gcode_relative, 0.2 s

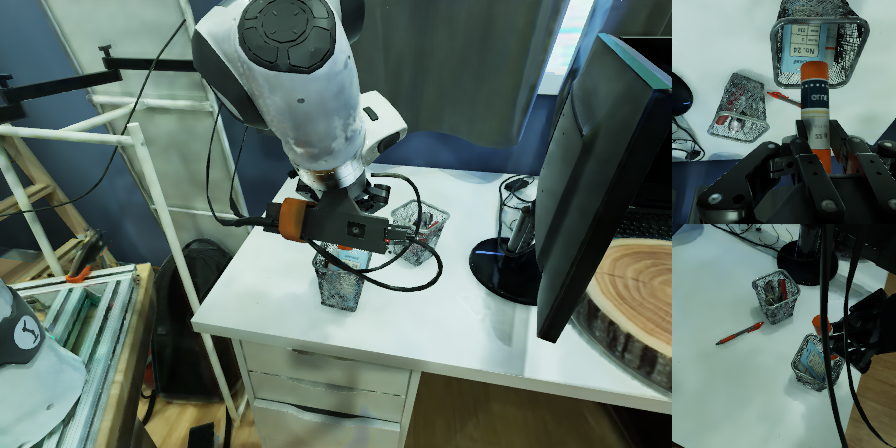R 457 132 204, 31 51 -80, -85 52 0, 26. Camera 308 -313 500, 23 79 -57, 96 -28 0

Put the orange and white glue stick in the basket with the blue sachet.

G91 G1 X-1.3 Y-0.1 Z-30.7 A-0.1 B0.1 C0.2 S0.0
